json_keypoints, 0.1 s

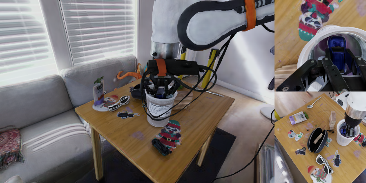R 527 158 101, -1 2 -100, 83 56 0, 32. Camera 331 598 418, 48 -71 -51, -82 -57 1
{"arm": {"points": [528.2, 155.6, 220.7, 505.5, 143.0, 100.7, 548.6, 172.1, 100.8]}}

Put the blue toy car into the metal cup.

{"arm": {"points": [529.9, 153.7, 221.6, 521.4, 146.8, 101.7, 538.2, 158.3, 101.5]}}
